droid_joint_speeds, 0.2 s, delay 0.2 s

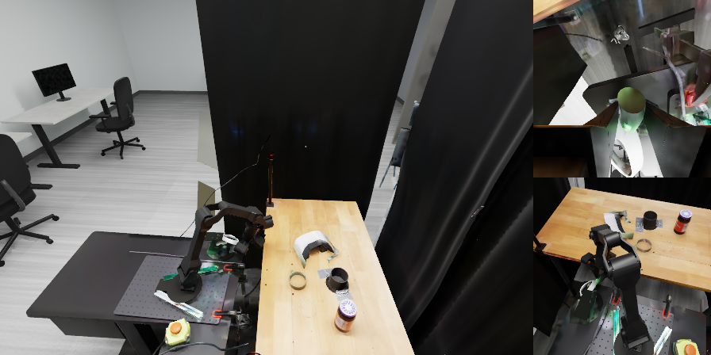R joints 40 114 75 -63 -16 53, 204 232 50, -33 8 -94, -25 -97 1, 22. Camera 426 -616 1076, -10 82 -56, 99 12 0

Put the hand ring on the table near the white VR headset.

[-0.02, 0.05, 0.12, -0.07, 0.01, -0.02, 1.00]
